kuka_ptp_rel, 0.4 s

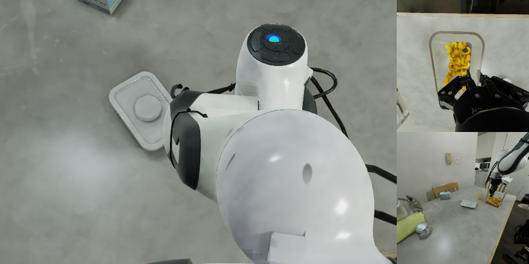R joints -14 13 -1 -135 -2 149 -15, 500 -133 117, 1 -3 -100, -1 100 -3, 27. Camera 146 17 1014, 41 -6 -91, -14 -99 0

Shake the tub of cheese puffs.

PTP_REL {A1 3.41, A2 -0.45, A3 2.14, A4 7.49, A5 0.38, A6 -7.89, A7 -1.43}
GRIP(30.2)
